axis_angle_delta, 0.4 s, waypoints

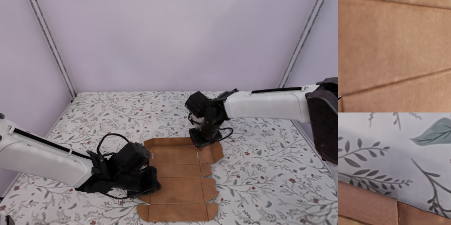R 357 -93 42, 25 11 -96, 37 -93 -1, 13. L 202 59 15, 26 -56 -79, 2 -81 58, 0. Camera -91 8 578, 77 2 -64, 2 -100 -2

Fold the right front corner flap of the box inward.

right position: 0.1 0.8 0.7; rotation: -0.01 -0.03 -1.00 19.2; gripper: 1.2
left position: 0.0 0.2 -0.2; rotation: 0.98 -0.17 -0.06 0.6
